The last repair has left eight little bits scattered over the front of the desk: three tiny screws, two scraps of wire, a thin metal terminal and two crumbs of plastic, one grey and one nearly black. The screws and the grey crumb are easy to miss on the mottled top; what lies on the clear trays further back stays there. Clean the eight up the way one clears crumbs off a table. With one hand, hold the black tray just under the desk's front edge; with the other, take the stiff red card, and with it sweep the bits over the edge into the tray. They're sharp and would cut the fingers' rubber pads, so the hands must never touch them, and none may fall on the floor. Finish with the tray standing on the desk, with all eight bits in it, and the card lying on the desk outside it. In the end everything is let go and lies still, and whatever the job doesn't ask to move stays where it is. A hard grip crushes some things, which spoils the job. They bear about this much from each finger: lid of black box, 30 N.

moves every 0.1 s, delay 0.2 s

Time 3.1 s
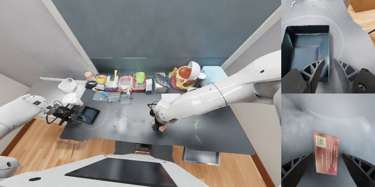C557 R526654282500600500563500578067e584537285 L378651289548586485471500404033e377554238

hold
hold
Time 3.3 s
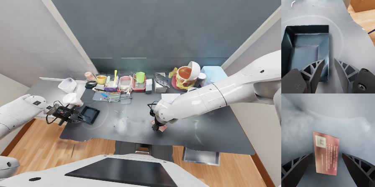C557 R526654282500600500563500578067e584537285 L378651289548587485471499404033e377554238

R500501500 L501500501501500500492
R500502500 L501500501501500500492
R500503500 L500500499500500500488
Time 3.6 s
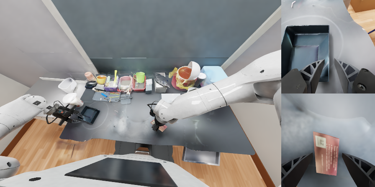C557 R526654282500600500563500578067e584537285 L378651290548586486471500404030e377554238

R500503500 L500500500500500500492e497491504
R501503499 L500500500500500500488e496490505
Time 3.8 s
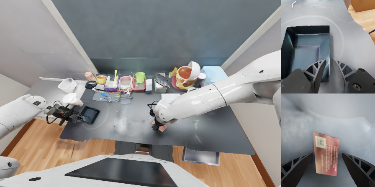C557 R526654282500600500563500578067e584537285 L378651289548587486471500404024e377553238

R501503499 L498499500500500501492
R501503499
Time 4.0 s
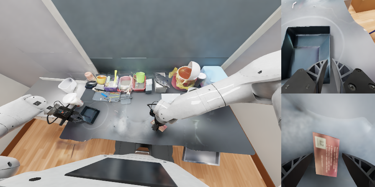C557 R526655282500600500563500578067e584538285 L378651289548587485471500404015e376552239

R501504500
R501504499
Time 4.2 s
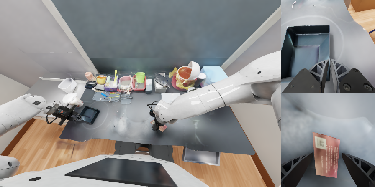C557 R526655282500600500563500578067e584538285 L378651290548587486471500404011e376551239

R501503499
R500500500
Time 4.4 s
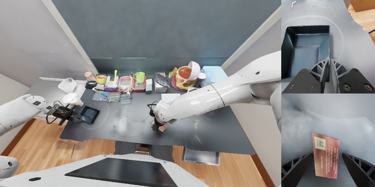C557 R526656282500600500563500578067e584538285 L378651289548587486471500404011e376551239

hold
R500499500
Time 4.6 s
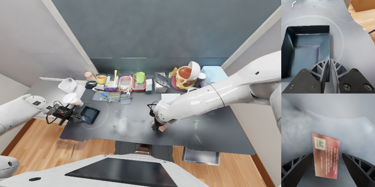C557 R526656282500600500563500578067e584538285 L378651289548587486471500404011e376551239

hold
R501501500
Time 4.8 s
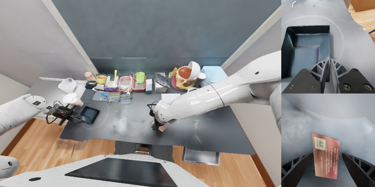C557 R526656282500600500563500578067e583538285 L378651289548587486471500404011e376551239

R501502500
R500502500500500500495 L500500500500500500495
R500501500500500500495 L500500500500500500495
R501500499500500500495 L500500500500500500495
R501500499500500500495
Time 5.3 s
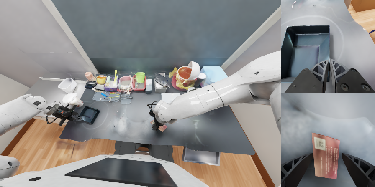C557 R526656282500600500563500578063e583538285 L378651289548587486471500404004e376551239

R501500499500500500495
R501500499499500500495
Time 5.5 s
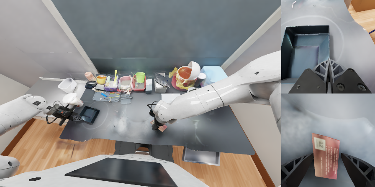C557 R526656282500600500563500578060e583538285 L378651289548587486471500404002e376551239

R501500499499500500495
R502500500500500500495
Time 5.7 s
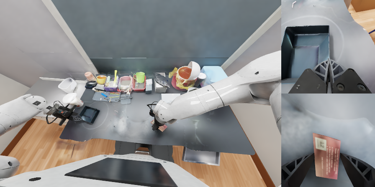C557 R525656282500600500563500578057e583538285 L378651289548587486471500404002e376551239

R501500500500500500495
R501500500500500500495
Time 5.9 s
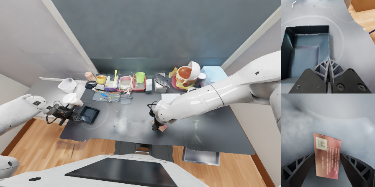C557 R525656282499600500563501578055e584538285 L378651289548587486471500404002e376551239

R501500500500500500495
R500500500500500500508
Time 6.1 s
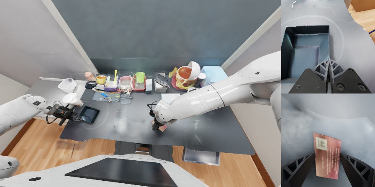C557 R526656282499600500563501578054e584538285 L378651289548587486471500404002e376551239

R500501500499500500500
hold
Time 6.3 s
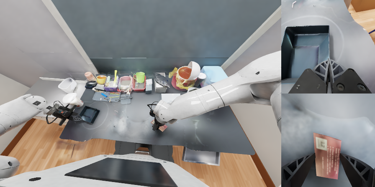C557 R526656282499600500563501578054e584538285 L378651289548587486471500404002e376551239

hold
hold
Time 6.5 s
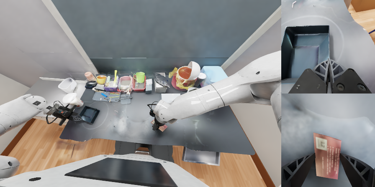C557 R526656282499600499563501578054e584538285 L378651289548587486471500404002e376551239

hold
L501496499
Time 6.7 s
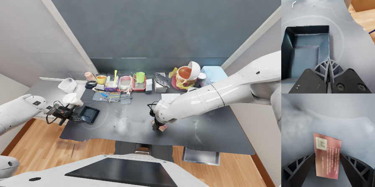C557 R526656282499600499563501578054e584538285 L378651289548587486471500404002e376550239

L502493498
R501494499 L504488495
R502488497501499500500 L507484492
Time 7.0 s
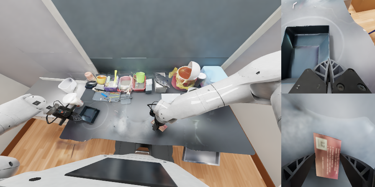C557 R526656282499600499563501578054e584538285 L379649289548587486471501404002e375548239

R502488494501490500500 L511486483499499501500
R503492490500481500500 L515490474498498501500
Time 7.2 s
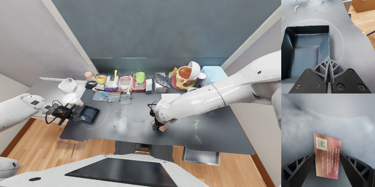C557 R526654281499600499563501578054e584537285 L381646289549586487472502404002e373543238

R504496489500475500500 L518496463497499501500
R504498488500473500500 L519501457496499501500
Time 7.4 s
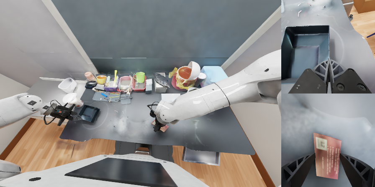C557 R527652280500600500552501586054e585535285 L385643287549586491475504403002e372532239

R505499487500472500500 L519503453495498502500
R505499487500471500500 L520501460497497501500
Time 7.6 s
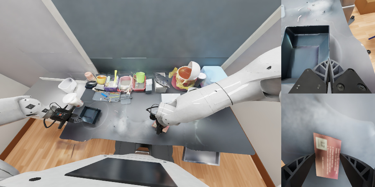C557 R528652278499600500538501592054e584533286 L388643283550586492477504403002e372523243

R505499487500471500500e477482513 L522500464498497500500
R505499487500471500500e474481514 L523500467499497500500
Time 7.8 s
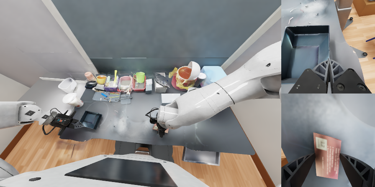C557 R529652275499600500514500599054e581530288 L393644272549587491480501402002e373514248

R506499487500471499500 L524500467499497500500
R506499487500472499500 L524500467499497500500
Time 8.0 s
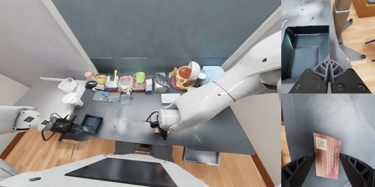C557 R529652273499600500498500600054e578527290 L396644268549587492482501402002e374511250

R505499487500471500500 L524500467499496500500
R506499487500471500500 L524499468499496499500
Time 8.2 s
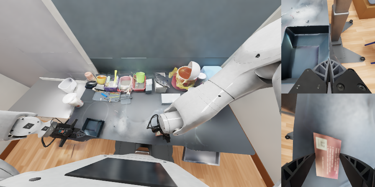C557 R531651270500600500473500596054e571523293 L402645260549587493485501401002e375509251

R506499487500471499500 L523499470499497499500
R505499487500471499500 L522500472499497500500
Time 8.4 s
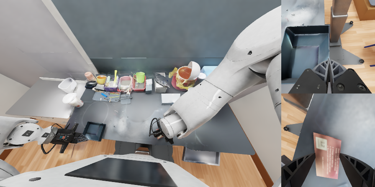C557 R531651268499600500458500591054e567522294 L406645255549587494487501401002e375508251

R505499488500473500500 L519500476499497500500
R505499489500476500500e477497503 L516500478
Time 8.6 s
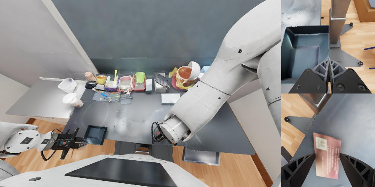C557 R532651265500600500436500577054e559519296 L411645248549587496490501400002e375507251

R504499492500483500500e484499502 L511500484499498499500
R502500494500488500500 L509500488
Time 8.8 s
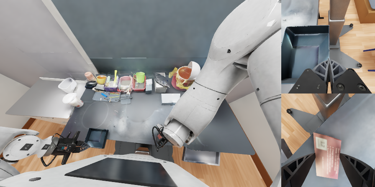C557 R533651264499600500426499567054e555519297 L413645245549587496491500400002e375507251

R501500497500494500500 L504501494
R500500498 L502500497
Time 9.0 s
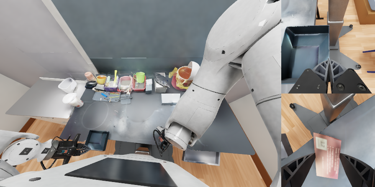C557 R534651262500600500418500558054e552518297 L415645242550587496493500400002e375508251

hold
hold
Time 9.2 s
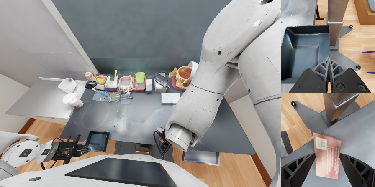C557 R534651262500600500417500556054e551518297 L416645241550587496493500400002e375508250

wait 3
R498501493 L504501493
R498503487 L506501487
R498506480 L512502474
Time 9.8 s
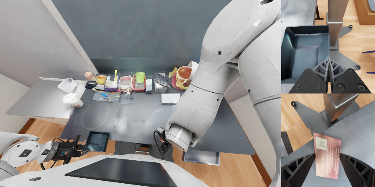C557 R534651261500600501417499556054e551519297 L416645241550587496493500400002e375508250

R498508479 L515503466
R498509484 L518510465
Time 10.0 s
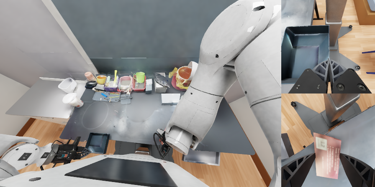C557 R534652259500600501417499556054e551521297 L417645238550587496493500400002e375509250

R498509491 L516517469
R499506498500500500514 L511526483
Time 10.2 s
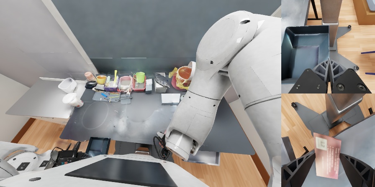C557 R534654254500600500417500556054e551526297 L421647229550587496492500400002e373513248

R499502499500500500514 L506533494
R501496500503500503509 L504537502
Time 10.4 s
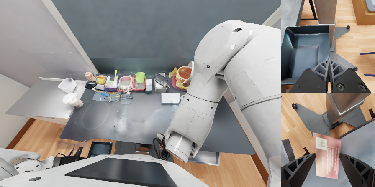C557 R533655253499600500417500556059e551528297 L423651224550586495493499400002e372518244

R502492499505500507500 L504537504
R508489492508500513494 L504531509
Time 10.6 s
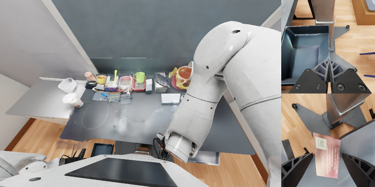C557 R533655254497600502417496556067e552528297 L424659224550586495492499400002e371525240

R510488490512500519495e536519493 L504525515
R516495480512502521494e546538485 L503513521
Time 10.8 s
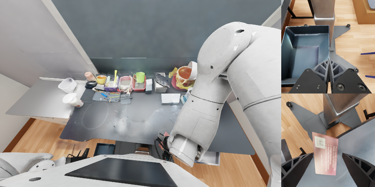C557 R533653254490599507417488555067e555529297 L424664224550586495492499400002e371529236

R518503478513501522494 L502504525
R521508477514501522494 L501500524
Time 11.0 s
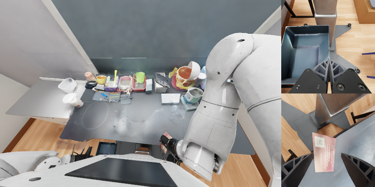C557 R533650252470593520422464551062e565536293 L425668228550586495493499400002e371533234

R521508479515502522494 L501499522
R520508479515502522494 L500499513
